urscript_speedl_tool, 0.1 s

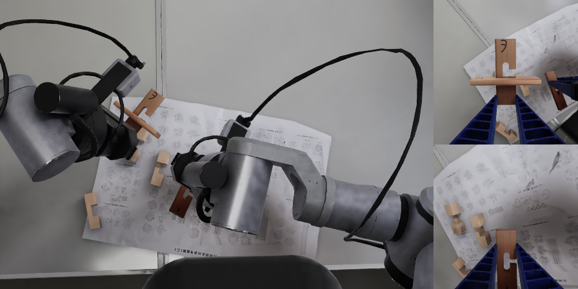R -41 1067 152, -25 95 21, 83 32 -46, 28. L -149 980 223, 30 93 22, 79 -11 -60, 27. Camera 1129, 0 98 20, 100 0 0

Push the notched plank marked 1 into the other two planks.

speedl(in_tool([0.038, -0.015, -0.040, 0.59, -0.52, 1.10]), a=5) # right
rq_move(255) # right
speedl(in_tool([0.000, 0.000, 0.000, 0.00, 0.00, 0.00]), a=5) # left
rq_move(255) # left
